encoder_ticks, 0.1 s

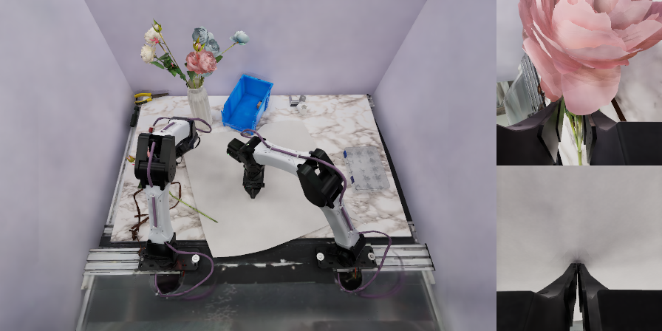R joints 49 129 100 -65 0 56, 237 11 27, -5 -5 -100, -12 -99 6, 0. L joints -7 127 90 -86 -51 -67, 298 384 73, -24 82 -52, 57 -31 -76, 18. Camera -165 45 970, 49 -2 -87, -2 -100 1
2602,3515,3189,1304,2048,2680,0,1971,3492,3068,1073,1463,1284,18

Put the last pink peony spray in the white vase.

2603,3549,3166,1337,2071,2684,0,1962,3470,3073,1026,1455,1248,0
